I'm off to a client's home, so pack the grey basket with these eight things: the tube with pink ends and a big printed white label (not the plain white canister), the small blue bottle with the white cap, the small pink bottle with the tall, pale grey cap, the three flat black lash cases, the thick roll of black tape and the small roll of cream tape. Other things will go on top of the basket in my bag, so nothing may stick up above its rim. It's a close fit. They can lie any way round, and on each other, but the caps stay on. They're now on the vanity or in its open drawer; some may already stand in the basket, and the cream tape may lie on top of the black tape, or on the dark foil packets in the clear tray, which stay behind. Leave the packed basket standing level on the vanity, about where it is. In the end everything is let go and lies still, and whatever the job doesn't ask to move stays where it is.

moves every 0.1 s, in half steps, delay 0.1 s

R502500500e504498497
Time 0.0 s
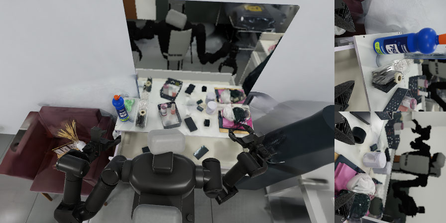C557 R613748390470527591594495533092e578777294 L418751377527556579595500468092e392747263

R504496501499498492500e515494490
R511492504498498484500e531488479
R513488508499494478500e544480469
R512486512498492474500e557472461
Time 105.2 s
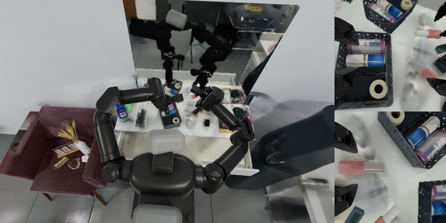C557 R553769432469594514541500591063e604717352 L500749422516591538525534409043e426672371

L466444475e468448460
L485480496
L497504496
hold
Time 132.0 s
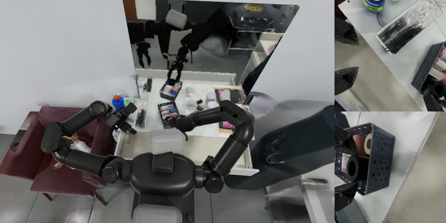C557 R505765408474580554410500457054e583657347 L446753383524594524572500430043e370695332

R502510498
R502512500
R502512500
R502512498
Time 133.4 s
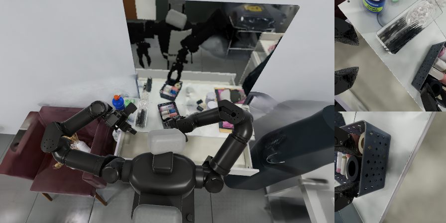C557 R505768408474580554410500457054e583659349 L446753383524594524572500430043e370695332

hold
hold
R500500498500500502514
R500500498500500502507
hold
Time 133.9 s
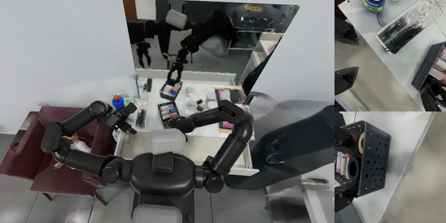C557 R505768408474580554410500457061e583658348 L446753383524594524572500430043e370695332

hold
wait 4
R506458489
R513418480
R534398483
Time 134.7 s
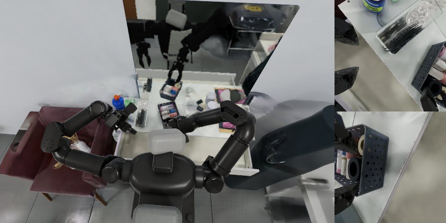C557 R507762405474581553410499457061e587656343 L446753383524594524572500430043e370695332

R556408481
R573420477
R577424476
R579426476
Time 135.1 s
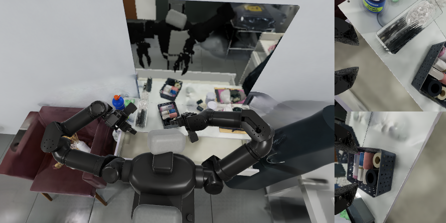C557 R521746399474581553410500456061e600653325 L446753383524594524572500430043e370695332

R577426476
R545452489
R511478504
R500496502
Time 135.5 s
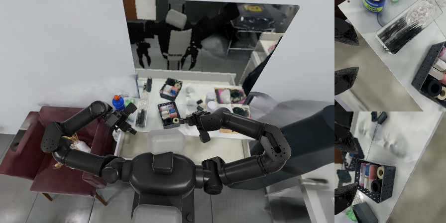C557 R530737396474580554410499457061e609656313 L446753383524594524572500430043e370695332

hold
hold
hold
hold
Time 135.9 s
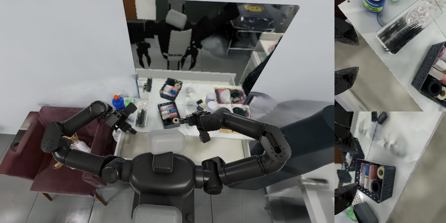C557 R530737396474580554410499457061e609656313 L446753383524594524572500430043e370695332

hold
hold
hold
hold
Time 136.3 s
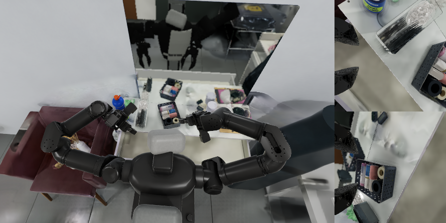C557 R530736396474580554410499457061e609656312 L446753383524594524572500430043e370695332

hold
hold
hold
hold
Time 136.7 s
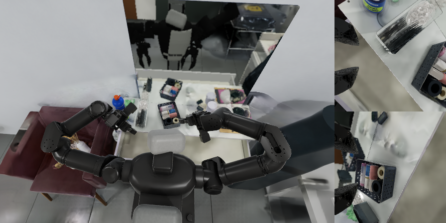C557 R530736396474580554410499457061e609656312 L446753383524594524572500430043e370695332

done
